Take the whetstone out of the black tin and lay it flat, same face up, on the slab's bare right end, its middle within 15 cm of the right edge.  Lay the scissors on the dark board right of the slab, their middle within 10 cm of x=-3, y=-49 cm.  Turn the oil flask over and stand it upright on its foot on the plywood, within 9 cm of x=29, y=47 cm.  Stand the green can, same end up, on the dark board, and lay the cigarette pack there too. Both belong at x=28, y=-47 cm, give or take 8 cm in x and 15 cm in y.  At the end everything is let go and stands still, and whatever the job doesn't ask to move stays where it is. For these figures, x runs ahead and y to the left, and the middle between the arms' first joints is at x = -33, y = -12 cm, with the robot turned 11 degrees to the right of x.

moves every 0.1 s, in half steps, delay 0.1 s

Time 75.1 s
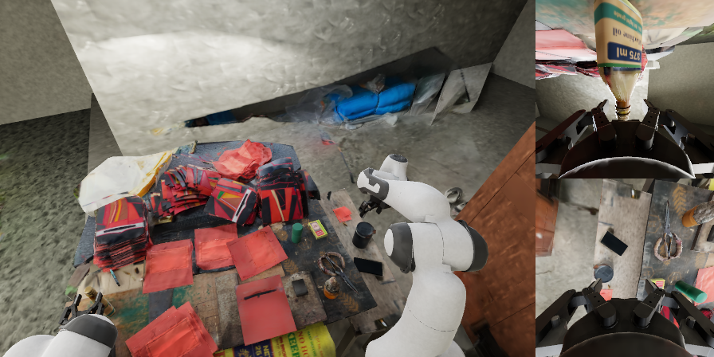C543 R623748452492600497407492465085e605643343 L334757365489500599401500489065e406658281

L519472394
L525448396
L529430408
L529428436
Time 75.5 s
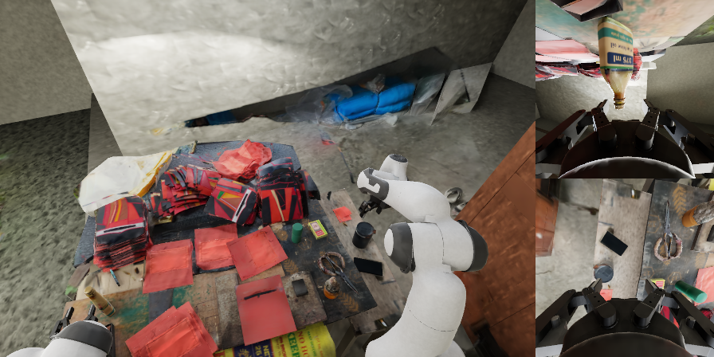C543 R623748452492600497407492465085e605643343 L333755350488501599401498488065e407656277

L532434456
L530452477502504494500
L529470485502504494500
L527480491502502494500
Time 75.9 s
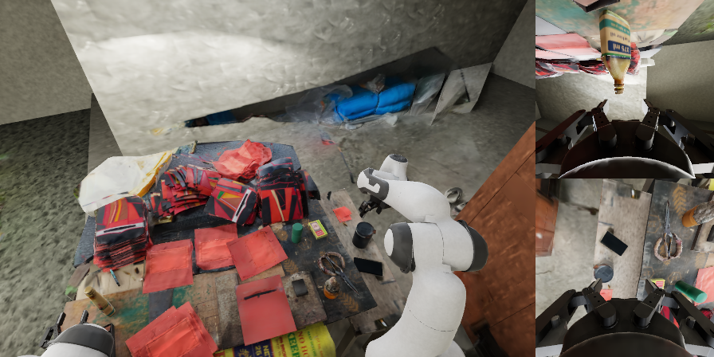C543 R623748452492600497407492465085e605643343 L334749346488501599401498488065e411652275

L523486491502502494500
L521486491502502494500
L520484493502502494500
L518486492
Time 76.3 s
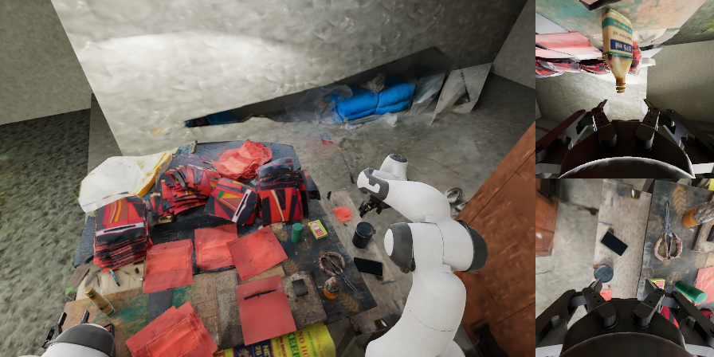C543 R623748452492600497407492465085e605643343 L335749346489500599401499489065e412651274

L513488494
L508492497
hold
hold
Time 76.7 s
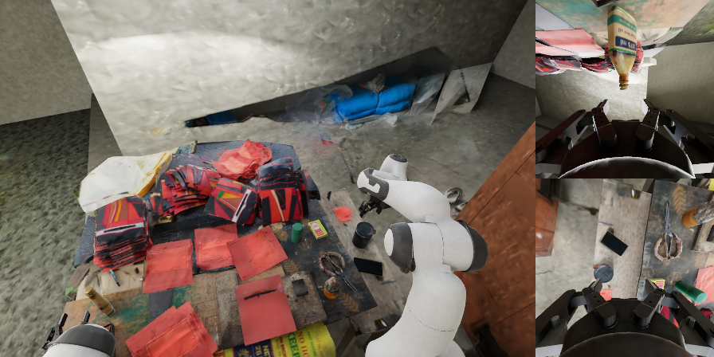C543 R623748452492600497407492465085e605643343 L337747345489500599401500489065e414649274

L499504504
L497504503
L496504500
L496504500
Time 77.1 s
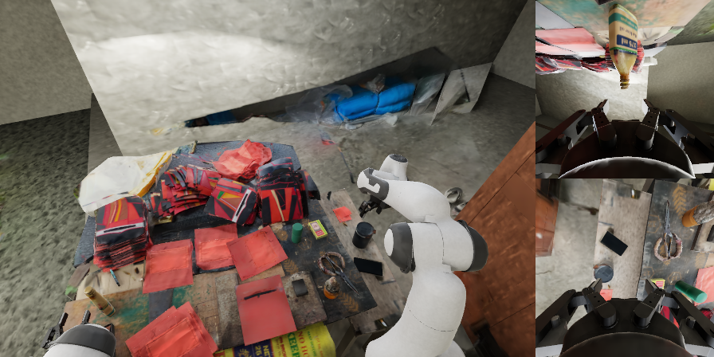C543 R623748452492600497407492465085e605643343 L338747345489500599401501489065e414649274

L496504500
L496504500
L496504500
L496504500
L496504500
L497504503
L497504503
L497504503
L496504500
L496504500
L496504500
L497502501
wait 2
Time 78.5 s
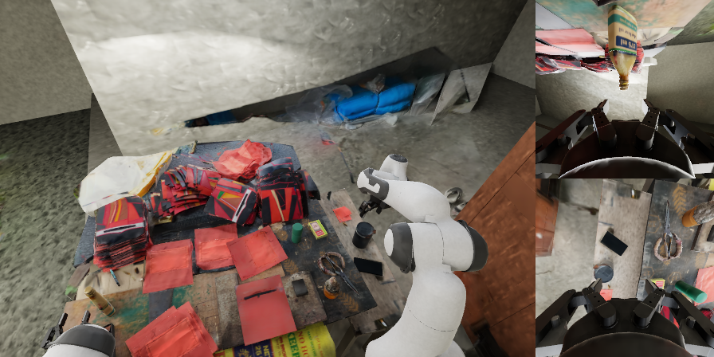C543 R623748452492600497407492465085e605643343 L337747345489500599401501489065e413650274

hold
hold
hold
hold
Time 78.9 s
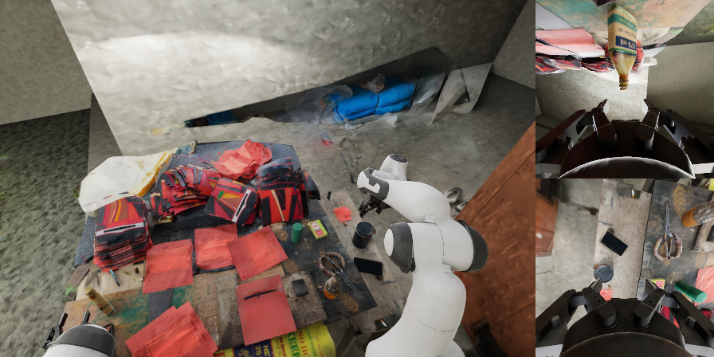C543 R623748452492600497407492465085e605643343 L337747345489500599401501489065e413650274

hold
hold
hold
hold
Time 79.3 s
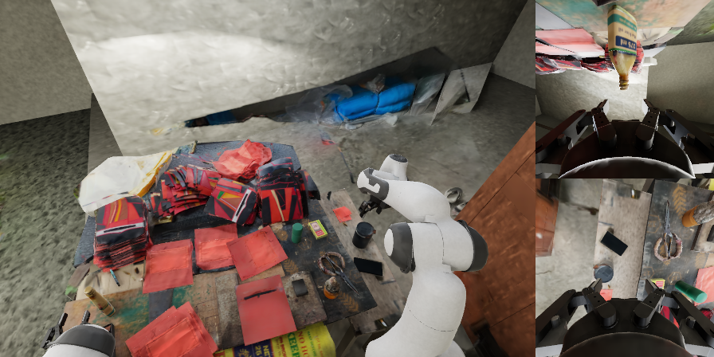C543 R623748452492600497407492465085e605643343 L337747345489500599401501489065e413650274

hold
hold
hold
hold
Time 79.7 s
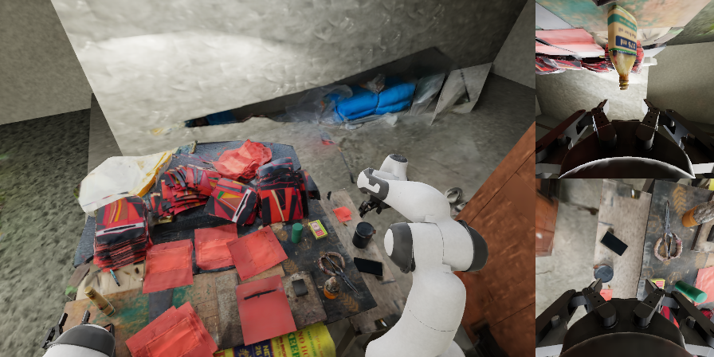C543 R623748452492600497407492465085e605643343 L337747345489500599401501489065e413650274

done
